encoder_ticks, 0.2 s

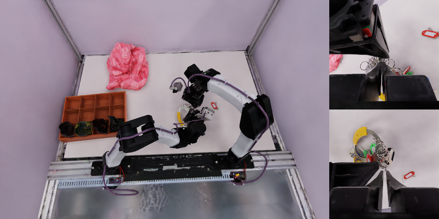R joints 31 99 81 -61 -9 -36, 281 -126 110, 7 23 -97, 93 -36 -2, 9. L joints -76 119 62 42 -59 15, 260 -114 98, 95 -27 -14, -30 -83 -46, 2. Camera -177 47 947, 47 -2 -89, -5 -100 0
2405,3179,2968,1356,1945,1636,9,1186,3405,2751,2528,1372,2214,2

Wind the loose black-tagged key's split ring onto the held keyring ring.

2367,3106,2883,1464,1853,1604,8,1196,3372,2715,2533,1404,2105,0
